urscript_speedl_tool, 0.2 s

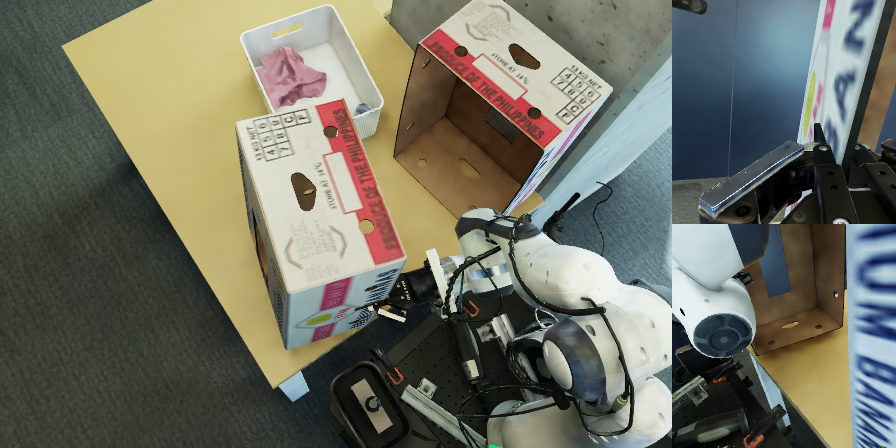R 58 1207 279, -95 -7 -31, -30 -14 94, 6. Camera 1509, 1 93 36, 100 -1 0

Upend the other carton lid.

speedl(in_tool([-0.029, -0.003, -0.006, -0.01, -0.15, 0.01]), a=5)
rq_move(255)
